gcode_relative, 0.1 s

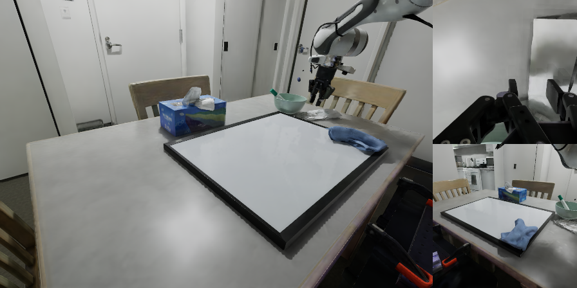R 630 -494 53, 10 -3 -99, -93 35 -10, 39. Camera 185 511 315, 67 -58 -46, -64 -77 4

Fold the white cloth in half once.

G91 G1 X-4.0 Y3.0 Z21.1 A-0.1 B-0.2 C0.0 S80.3
